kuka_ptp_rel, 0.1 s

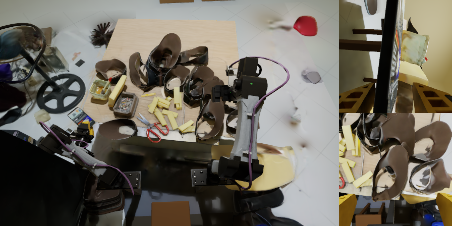R joints -13 77 97 -83 -6 -10, 276 -274 297, 46 1 -89, -2 -100 -2, 93. L joints 58 133 26 87 64 -73, 299 423 8, 98 -14 -14, 14 0 99, 40. Camera -145 -29 963, 47 0 -88, -4 -100 -2

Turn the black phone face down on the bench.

L: PTP_REL {A1 -0.02, A2 0.12, A3 0.14, A4 0.03, A5 -0.13, A6 0.04}
L: GRIP(22.0)
